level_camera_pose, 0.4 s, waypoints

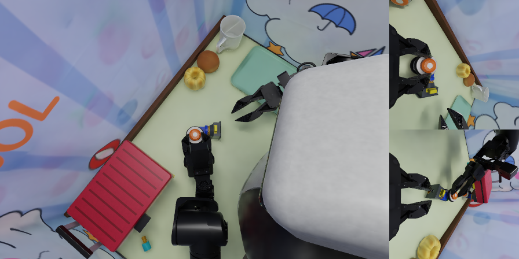R 148 764 211, -79 50 -35, -40 -1 92, 25. L 2 784 142, -10 62 78, 99 0 13, 41. Camera 871, 0 98 21, 100 0 0
R537691303421550465460499592025 L501696286490562578599500513041

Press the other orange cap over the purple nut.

L501695286491563577599500512031
